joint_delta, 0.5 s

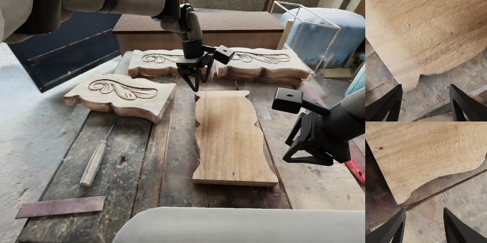R joints -115 88 -107 -138 57 48 -35, 285 -168 94, 15 30 -94, 89 -46 -1, 44. L joints -96 19 -91 -63 33 -5 -72, 532 9 85, -14 -23 -96, -85 53 0, 53. Torso joints 479. Base. Camera 63 57 407, 69 1 -72, 2 -100 1

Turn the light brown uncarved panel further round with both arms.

R531394515639401366367501 L433617444284586655609501
